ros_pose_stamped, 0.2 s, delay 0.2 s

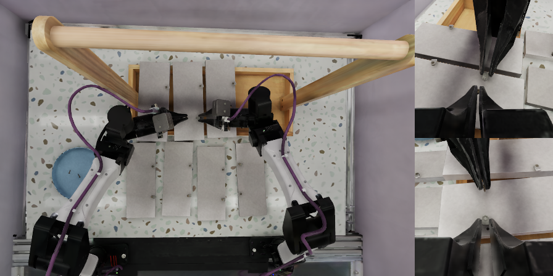R 445 -49 97, 7 97 -24, 100 -7 -3, 9. L 446 7 120, 24 -95 -19, -97 -24 2, 5. Camera 378 -20 900, 1 -6 -100, -2 -100 5
right_pose: {position: {x: 0.4454, y: -0.0485, z: 0.0968}, orientation: {x: -0.582, y: -0.529, z: -0.445, w: 0.428}}
right_gripper: {position: 0.0091}
left_pose: {position: {x: 0.4464, y: 0.0072, z: 0.1202}, orientation: {x: 0.613, y: -0.469, z: 0.497, w: 0.397}}
left_gripper: {position: 0.0045}

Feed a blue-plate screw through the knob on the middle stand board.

right_pose: {position: {x: 0.4472, y: -0.0565, z: 0.0955}, orientation: {x: -0.583, y: -0.528, z: -0.444, w: 0.430}}
right_gripper: {position: 0.0042}
left_pose: {position: {x: 0.4465, y: 0.0010, z: 0.1173}, orientation: {x: 0.614, y: -0.469, z: 0.486, w: 0.407}}
left_gripper: {position: 0.0000}
